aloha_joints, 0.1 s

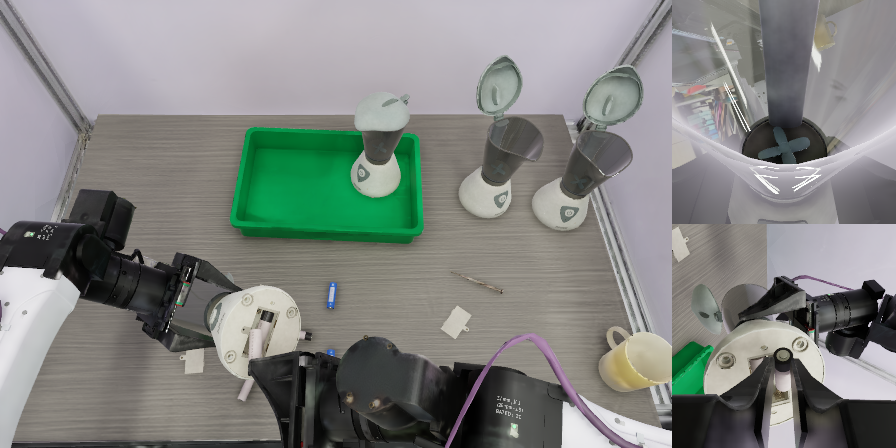R joints 75 73 77 -34 -9 -102, 115 81 326, 7 87 -49, -6 50 87, 13. L joints -4 79 75 -82 48 -69, 207 141 254, -1 -74 -67, 89 -31 33, 61. Camera -3 7 850, 50 -1 -86, -1 -100 1
[-0.076, 1.382, 1.314, -1.430, 0.830, -1.204, 0.68, 1.303, 1.279, 1.345, -0.594, -0.157, -1.772, 0.15]

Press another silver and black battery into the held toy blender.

[-0.076, 1.382, 1.314, -1.430, 0.830, -1.204, 0.24, 1.266, 1.295, 1.337, -0.545, -0.182, -1.784, 0.00]
